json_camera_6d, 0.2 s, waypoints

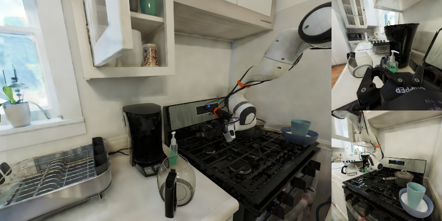R 146 116 721, -98 19 -9, -13 -21 97, 87. Camera 453, -4 -97 -22
{"arm": {"position": [0.146, 0.116, 0.721], "rotation": [-0.161, -0.959, -0.233, -0.130, -0.214, 0.968], "gripper": 0.087}}

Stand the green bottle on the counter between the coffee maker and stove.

{"arm": {"position": [0.145, 0.115, 0.723], "rotation": [-0.161, -0.959, -0.235, -0.131, -0.215, 0.968], "gripper": 0.087}}
